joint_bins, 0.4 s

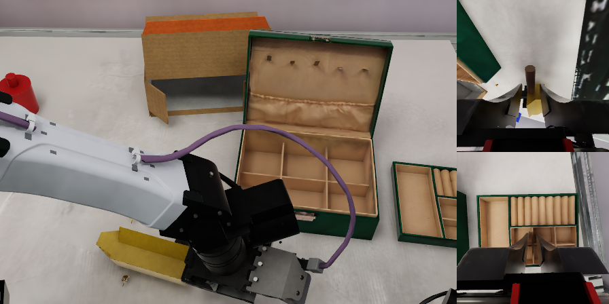R joints -30 63 14 7 -16 -16, 247 -400 25, 76 -11 -64, -12 -99 2, 18. L joints -78 98 60 -40 -12 34, 130 18 41, 26 -15 -95, -91 29 -30, 38. Camera -246 -5 699, 67 0 -74, 1 -100 1

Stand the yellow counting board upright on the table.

128 128 128 128 128 128 61 128 131 128 125 127 126 118
